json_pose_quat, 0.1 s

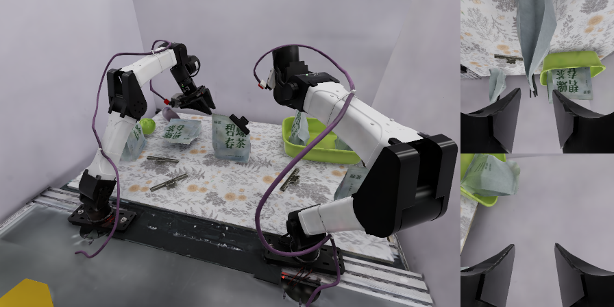R 284 -316 351, 88 -41 -25, 17 -22 96, 48. L 421 64 213, 3 -42 -91, 100 -4 5, 42. Camera -365 -186 576, 80 17 -57, 20 -98 -1
{"right": {"position": [0.284, -0.316, 0.351], "rotation": [0.495, 0.694, 0.378, 0.361], "gripper": 0.048}, "left": {"position": [0.421, 0.064, 0.213], "rotation": [0.167, 0.707, 0.673, -0.140], "gripper": 0.042}}

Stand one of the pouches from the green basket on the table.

{"right": {"position": [0.314, -0.297, 0.342], "rotation": [0.419, 0.728, 0.355, 0.411]}}
